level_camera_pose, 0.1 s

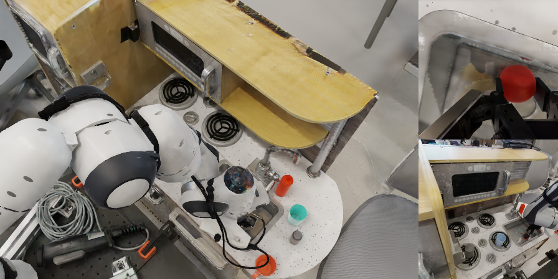R 68 1192 366, -1 100 1, -90 -1 43, 40. Camera 1149, 0 88 48, 100 0 0
R517798342499600501410499543040

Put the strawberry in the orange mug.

R517797341500600500410500543000
